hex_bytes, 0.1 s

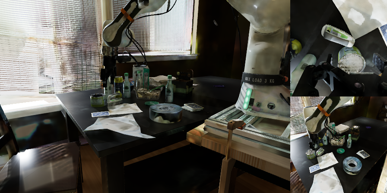R -207 192 1008, -9 99 4, -26 1 -96, 87. Camera 309, 0 24 97, 100 0 0

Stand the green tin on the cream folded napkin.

7E78018298027FF7F100F
